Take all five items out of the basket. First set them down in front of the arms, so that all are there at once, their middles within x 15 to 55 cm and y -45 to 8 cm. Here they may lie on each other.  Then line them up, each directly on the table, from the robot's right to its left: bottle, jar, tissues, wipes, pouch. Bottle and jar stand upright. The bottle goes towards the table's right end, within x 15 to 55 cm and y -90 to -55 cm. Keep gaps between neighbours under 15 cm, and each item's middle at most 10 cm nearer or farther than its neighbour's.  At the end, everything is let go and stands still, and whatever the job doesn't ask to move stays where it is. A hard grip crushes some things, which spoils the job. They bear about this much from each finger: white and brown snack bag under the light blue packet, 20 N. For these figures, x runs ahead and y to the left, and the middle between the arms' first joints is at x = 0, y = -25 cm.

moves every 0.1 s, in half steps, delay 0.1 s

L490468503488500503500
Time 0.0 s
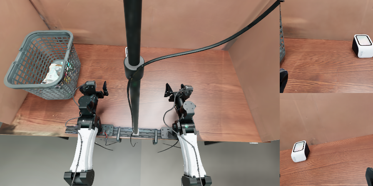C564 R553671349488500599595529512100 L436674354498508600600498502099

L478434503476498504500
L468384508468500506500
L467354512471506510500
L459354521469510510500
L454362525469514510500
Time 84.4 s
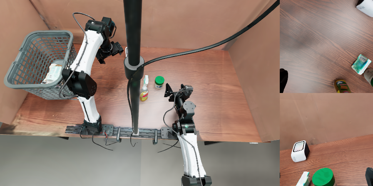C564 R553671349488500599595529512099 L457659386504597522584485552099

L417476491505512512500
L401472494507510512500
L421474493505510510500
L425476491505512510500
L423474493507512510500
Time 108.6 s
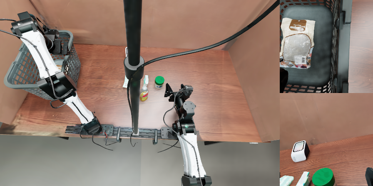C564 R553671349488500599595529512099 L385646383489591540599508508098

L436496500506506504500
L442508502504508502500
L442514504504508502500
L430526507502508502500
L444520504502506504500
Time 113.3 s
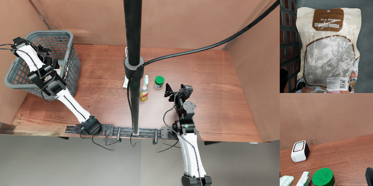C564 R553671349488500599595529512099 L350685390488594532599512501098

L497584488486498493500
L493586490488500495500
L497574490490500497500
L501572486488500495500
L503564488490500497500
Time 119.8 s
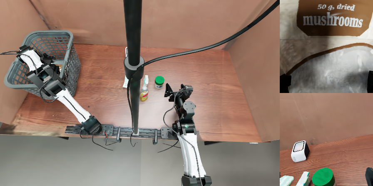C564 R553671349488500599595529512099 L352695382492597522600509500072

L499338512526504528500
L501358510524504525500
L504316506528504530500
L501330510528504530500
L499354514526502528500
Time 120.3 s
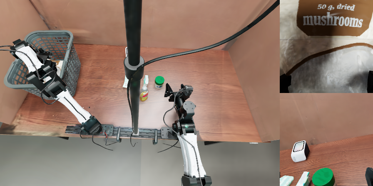C564 R553671349488500599595529512099 L353683381488596525599513499072

L510338505528504528500
L510358503524504525500
L518320497528504530500
L514336501528504530500
L528314494530506534500
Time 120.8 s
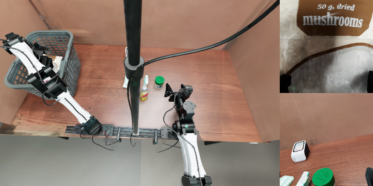C564 R553671349488500599595529512099 L354669379483594529598519499072

L524344496528504528500
L537324490528506530500
L532350496526504526500
L554334492528506530500
L548362495526506526500
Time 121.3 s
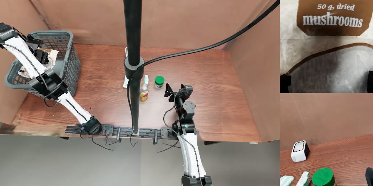C564 R553671349488500599595529512099 L357655376477592533597524499072

L567340488528506528500
L551358489528504526500
L566366492528502524500
L577378489526500522500
L596382490523498519500
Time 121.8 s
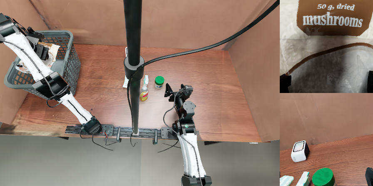C564 R553671349488500599595529512099 L366643376473589537595531496072

L581394485523496517500
L579410487523494513500
L583424489521492511500
L598432492519492509500
L580434491521492509500
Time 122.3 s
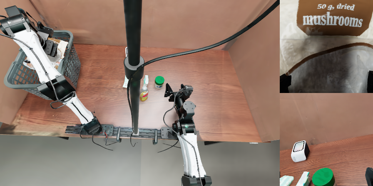C564 R553671349488500599595529512099 L384636376472588538594533494072

L577442487520490507500
L581450487518488505500
L594452492520490503500
L574448491522488505500
L567454490522488503500
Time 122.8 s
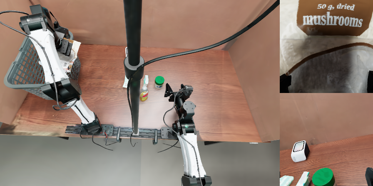C564 R553671349488500599595529512099 L398638377472589536595532494072

L572460491520486503500
L584466495520488501500
L568460494522488501500
L560468492522488499500
L560478494522488499500
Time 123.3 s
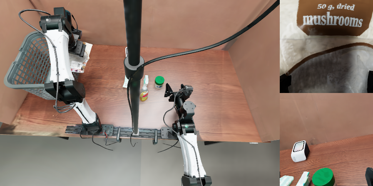C564 R553671349488500599595529512099 L413642379473591532595530495072

L570486499522490497500
L556478498522490497500
L546486499522490495500
L542496503522490495500
L548510503520492493500
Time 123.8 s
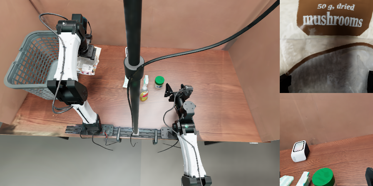C564 R553671349488500599595529512099 L424651380475592528596528496072

L540496501520492495500
L532498502520494493500
L531504508522494493500
L535518510517496491500
L532504506517498491500
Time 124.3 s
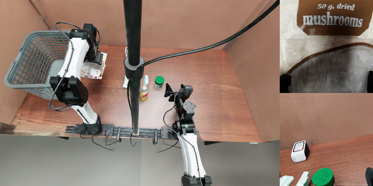C564 R553671349488500599595529512099 L430665381476594525597525497072

L531506510519498489500
L531516514519498489500
L533526514517500487500
L531508512517500489500
L529512514515500489500
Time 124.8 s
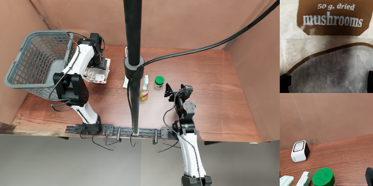C564 R553671349488500599595529512099 L432679382479595523597523498072

L531522520515500487500
L531538520513502487500
L529526518511502489500
L529530518509502489500
L530532524513502489500
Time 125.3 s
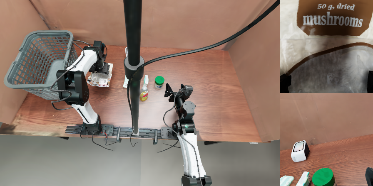C564 R553671349488500599595529512099 L434692383482596522598519497072

L532546524511502487500
L529530518509502489500
L527526520509500489500
L526518524513500491500
L526520524513500491500
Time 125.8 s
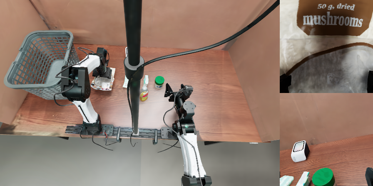C564 R553671349488500599595529512099 L436706384485597520599516496072

L523514521513500491500
L524498525513500491500
L522492525514500493500
L520488529516500493500
L520488527516500493500
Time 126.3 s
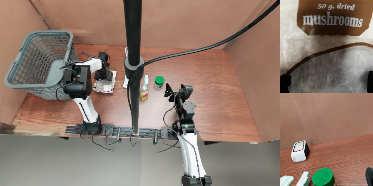C564 R553671349488500599595529512099 L437715383486597519599515496072

L520486525516500493500
L520484525516500495500
L518488523514500495500
L517492521512500495500
L517490519510500495500
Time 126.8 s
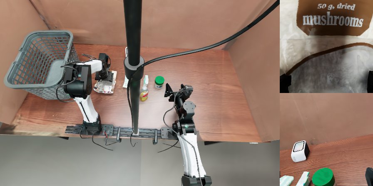C564 R553671349488500599595529512099 L437717384487597522599514496072

L517486517510500495500
L517484517510500495500
L517484517510500495500
L517484517510500495500
L517484517510500495500
L517484517510500495500
L513486513508500495500
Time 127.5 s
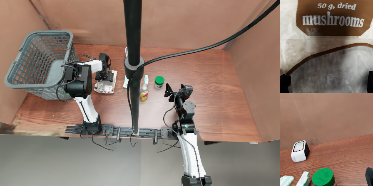C564 R553671349488500599595529512099 L437717385487597523599514496072

L513486511508500495500
L509486509506500498500
L505486508
L501486508
L499486508
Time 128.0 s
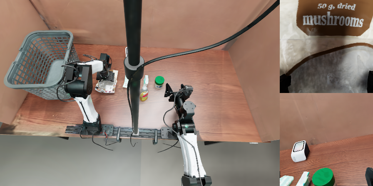C564 R553671349488500599595529512099 L439717386489596524599512496072

L499486508
L498486506
L498486506
L498488506
L498490506
L498494504
L498496504
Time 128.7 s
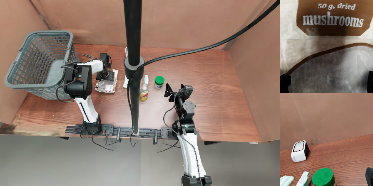C564 R553671349488500599595529512099 L439716386489596525599512497072

L498496504
L498496504
L500496504
L500496504
L500496504
L500498504
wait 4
R482500499488494493500 L500500498500500500528
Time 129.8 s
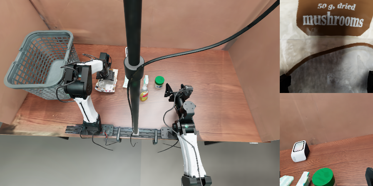C564 R553671349488500599595529512099 L439716387489596526599512497072

R466502500477488485500 L500500500500500500528
R452494499471482480500 L504476496500500500515
R454480499474482478500 L506452494
R456478499476484475495 L507426486
R460480501476486477495 L509416485
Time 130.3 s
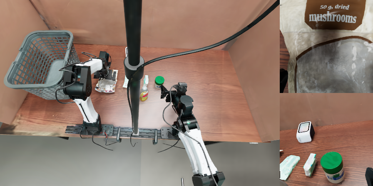C564 R544674349477523595596524517098 L440711385489596525599512496099

R472480502485490481500 L507436484
R476480502487492485492 L502444474
R474482502487492485492 L497448458
R468482502485490483500 L497440448
R480480503491494489500 L498458466
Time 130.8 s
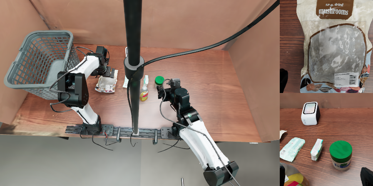C564 R537675348472541587596516523087 L440695379489596526599512496099

R480480503491494489492 L498460466
R474482502489492487492 L497460456
R464482502485488485500 L495444448
R476482504491492489500 L498456470
R470482504489490487492 L499480488
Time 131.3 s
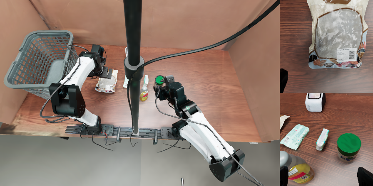C564 R531675348470554579595511528080 L439684370489596527599512496099

R460484501481486483492 L502506496
R446484502475484480494 L502512494494498498500
R442482502474482478500 L500512494494498498500
R444482502477484481500 L500512494494498498500
R450480503481488485500 L500512496494498500500
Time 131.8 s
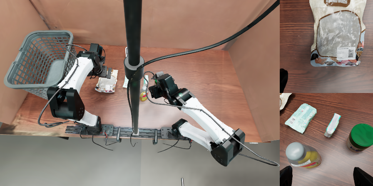C564 R522676347472574561593504537071 L439681370489595528599512496099

R458480503485490489500 L500510498
R472482504494494494500 L500510498
R476486504494496494500 L500508500
R476488500494494494500
R472488502494494494500
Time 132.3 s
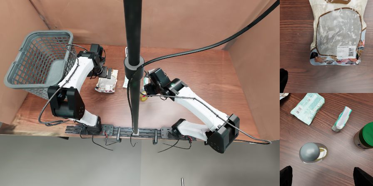C564 R516676347476583551590500543071 L438682369489596526599512497099

R474488502494494494500
R476488502492496495500
R476488502492496497500
R478488501494496498500
R482488499
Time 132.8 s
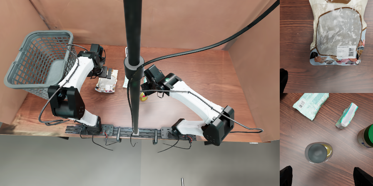C564 R513676347479587544589498546071 L438683369489596526599512497099

R486488499
R488490499
R488490499
R488490499
R492492501
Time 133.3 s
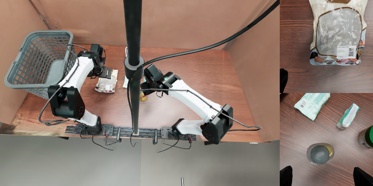C564 R511675347479587544588498547071 L438683369489596526599512497099

R496496500
hold
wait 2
R491518509
R483532515
R481542519
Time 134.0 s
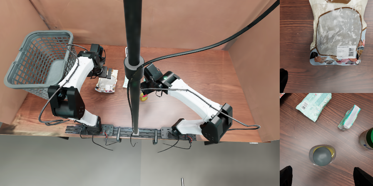C564 R510675348478587544588499547071 L438683369489596526599512497099

R494540506
R504546498
R506548496
R506552498496500496500
R508548495496500494500
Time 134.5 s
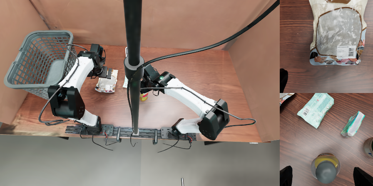C564 R507679351476586545588499547071 L439683369489596526599512497099

R508544493496500494500
R508542493
R510544493
R512546493496500494500
R512540493496500494500
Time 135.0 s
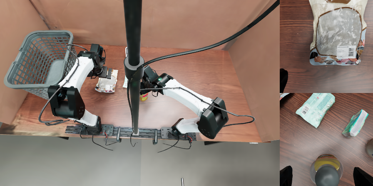C564 R506683352476586545588499547071 L439683369489596526599512497099

R512532493496500494500
R512528493
R512526493
R512526493
R512526493
R510520495
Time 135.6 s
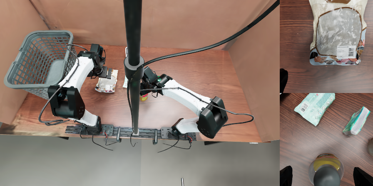C564 R507685351477587544588499547071 L439683369489596526599512497099

R506512498
R504506500
R504502502
hold
R500500502502500500494
